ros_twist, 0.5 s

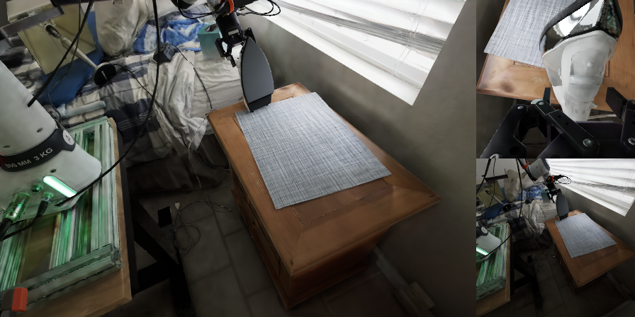R 584 270 423, 6 -61 -79, -99 -11 1, 74. Camera 280 -503 815, 18 65 -74, 91 -39 -12

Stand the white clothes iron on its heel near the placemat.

twist: {linear: {x: -0.007, y: 0.072, z: 0.109}, angular: {x: 0.00, y: 0.00, z: 0.00}}
gripper: {position: 0.074}
